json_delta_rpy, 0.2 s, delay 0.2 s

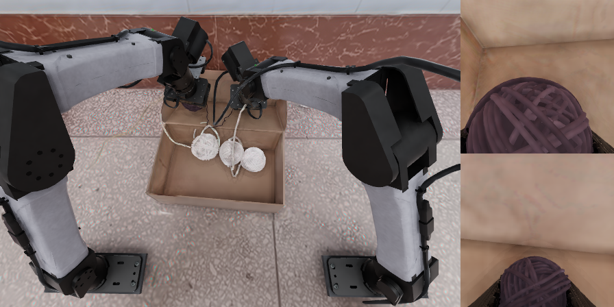R 476 -36 52, 49 2 -87, 0 -100 -2, 36. L 449 123 96, 34 -1 -94, -20 -98 -6, 63. Camera 50 5 588, 42 1 -91, 1 -100 -1

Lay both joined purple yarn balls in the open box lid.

{"right": {"position": {"x": 0.0, "y": 0.2, "z": 0.4}, "rotation": {"roll": -0.1, "pitch": -0.1, "yaw": 0.1}, "grip": 0.33}, "left": {"position": {"x": 0.8, "y": 0.3, "z": -9.1}, "rotation": {"roll": -0.7, "pitch": -0.3, "yaw": 1.6}, "grip": 0.62}}
